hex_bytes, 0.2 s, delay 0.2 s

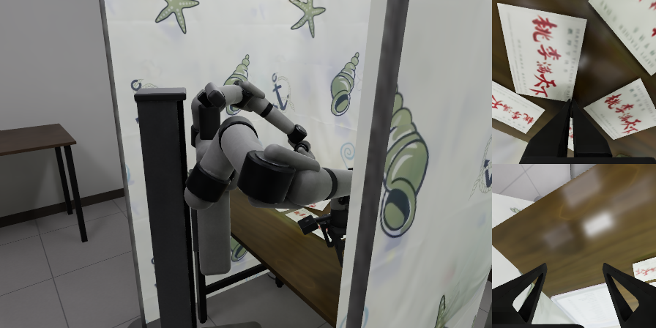R 242 536 781, -1 100 -2, -14 1 99, 89. L 263 603 1304, 4 100 -9, -93 7 36, 3. Base. Camera 616, 0 34 94, 100 0 0

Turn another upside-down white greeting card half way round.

80080080080080080002E7D57B08097D18209E1FA8800800800
